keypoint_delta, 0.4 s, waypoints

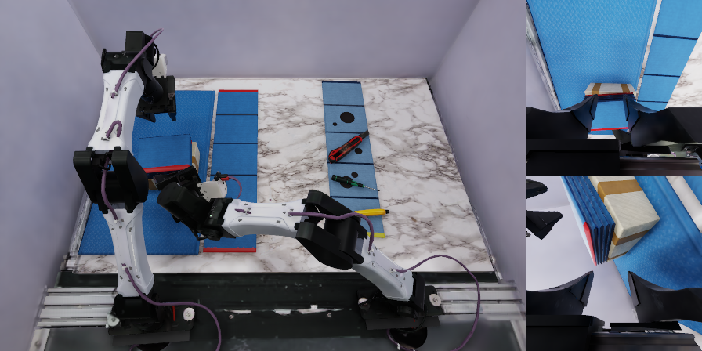R -257 751 383, -46 47 75, 22 88 -42, 69. L -282 692 586, 0 91 41, 100 -4 8, 49. Camera 851, 0 87 49, 100 0 0

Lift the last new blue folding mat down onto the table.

R503502509517490511515500510 L498508505494503501486498497
